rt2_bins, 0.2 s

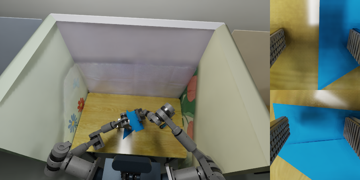R 485 -1 28, 30 16 -94, -83 -44 -34, 63. L 355 114 11, 0 5 -100, -1 -100 -5, 69. Camera -82 -10 1306, 56 4 -83, 8 -100 1

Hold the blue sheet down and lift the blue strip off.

0 126 127 124 128 128 128 58 128 128 128 128 128 128 34
